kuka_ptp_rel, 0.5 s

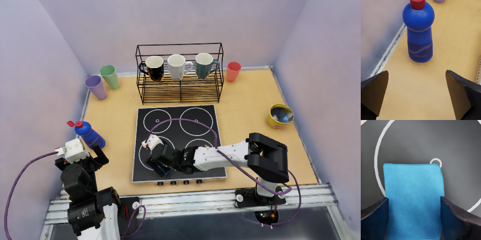R joints 72 103 62 -5 15 15, 166 108 61, 44 55 -71, 78 -63 0, 65. L joints 16 3 29 -40 -5 -1, 166 371 202, 90 37 -23, 38 -93 1, 84. Camera -129 27 879, 52 -2 -85, -7 -100 -2

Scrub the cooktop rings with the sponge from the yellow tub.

R: PTP_REL {A1 -2.21, A2 -0.54, A3 -1.88, A4 2.02, A5 -0.53, A6 -1.40}
R: GRIP(24.5)
L: GRIP(84.8)
